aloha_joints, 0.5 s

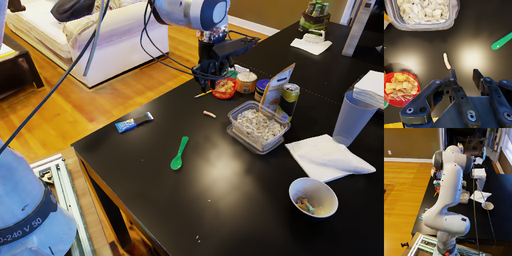R joints 1 30 20 -111 -14 137 -66, 576 214 150, -3 0 -100, -99 -11 3, 35. Camera 149 -391 623, 38 64 -67, 85 -52 -1
[0.015, 0.519, 0.355, -1.937, -0.243, 2.391, -1.158, 0.40]

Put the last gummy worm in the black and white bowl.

[0.082, 0.750, 0.302, -1.803, -0.345, 2.498, -1.125, 0.40]
